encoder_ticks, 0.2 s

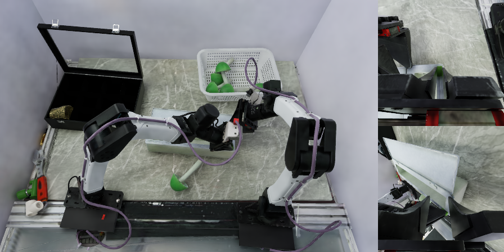R joints 3 99 63 -42 -41 11, 299 -174 102, 13 67 -73, 0 -74 -68, 41. L joints -57 114 70 11 29 21, 220 -170 96, -1 -88 -48, -100 4 -5, 12. Camera -191 -28 939, 50 2 -87, 8 -100 2
2080,3174,2768,1573,1579,2170,41,1396,3343,2842,2171,2375,2286,12

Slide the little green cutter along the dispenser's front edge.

2084,3170,2781,1553,1612,2174,42,1394,3340,2846,2175,2369,2288,42
